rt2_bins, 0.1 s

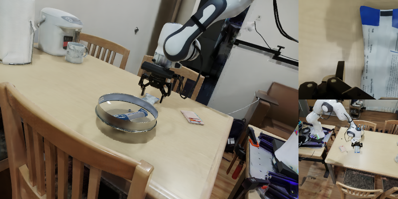R 580 -108 16, -1 1 -100, 99 11 -1, 90. Camera 295 729 363, 31 -88 -37, -87 -42 27

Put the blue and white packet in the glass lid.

0 128 128 128 128 128 128 0
